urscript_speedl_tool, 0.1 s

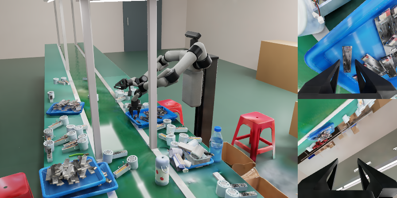R -263 620 2007, -89 9 -45, 33 -56 -76, 54. L -104 810 1837, 1 100 0, 99 -1 -14, 41. Camera 839, 0 34 94, 100 0 0

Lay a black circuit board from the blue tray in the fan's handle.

speedl(in_tool([0.000, 0.000, 0.000, 0.00, 0.00, 0.00]), a=5) # right
rq_move(98) # right
speedl(in_tool([0.001, 0.004, 0.006, 0.00, 0.00, 0.00]), a=5) # left
rq_move(148) # left
